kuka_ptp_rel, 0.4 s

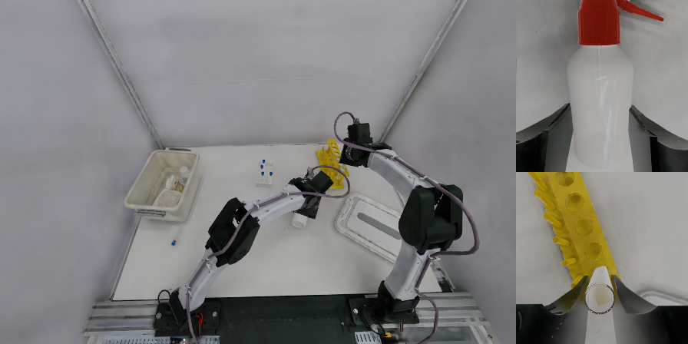R joints 6 111 93 -28 18 17, 509 -291 149, 69 -23 -68, -32 -95 0, 17. L joints -54 132 112 -45 -15 -28, 333 -96 53, 45 -17 -88, -37 -93 -1, 47. Camera -76 73 802, 63 0 -77, -2 -100 -2

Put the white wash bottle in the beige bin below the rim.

R: PTP_REL {A1 -0.09, A2 0.01, A3 -0.08, A4 0.10, A5 -0.06, A6 -0.07}
R: GRIP(0.3)
L: PTP_REL {A1 3.44, A2 -7.43, A3 -6.89, A4 -0.37, A5 0.48, A6 2.48}
L: GRIP(3.1)
